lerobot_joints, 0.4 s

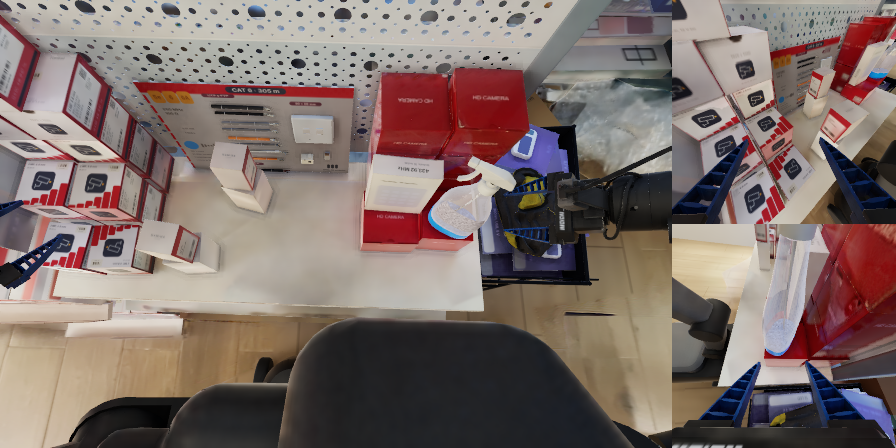R joints -42 -91 52 -78 32 -70 -20, 365 -307 198, 10 73 -67, 99 -2 12, 65. L joints 51 90 20 -68 5 -72 24, 291 534 271, 75 -52 -42, -57 -82 0, 98. Camera 145 21 838, 28 1 -96, 4 -100 0
{"right_j1.pos": -42.1, "right_j2.pos": -91.0, "right_j3.pos": 52.2, "right_j4.pos": -78.5, "right_j5.pos": 32.1, "right_j6.pos": -69.8, "right_j7.pos": -20.3, "right_grip.pos": 65, "left_j1.pos": 51.2, "left_j2.pos": 89.8, "left_j3.pos": 19.8, "left_j4.pos": -67.9, "left_j5.pos": 4.9, "left_j6.pos": -71.7, "left_j7.pos": 23.5, "left_grip.pos": 97}

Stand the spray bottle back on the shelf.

{"right_j1.pos": -27.6, "right_j2.pos": -97.4, "right_j3.pos": 37.3, "right_j4.pos": -83.7, "right_j5.pos": 13.1, "right_j6.pos": -72.8, "right_j7.pos": -16.5, "right_grip.pos": 66, "left_j1.pos": 51.2, "left_j2.pos": 89.8, "left_j3.pos": 19.8, "left_j4.pos": -67.9, "left_j5.pos": 4.9, "left_j6.pos": -71.7, "left_j7.pos": 23.5, "left_grip.pos": 98}
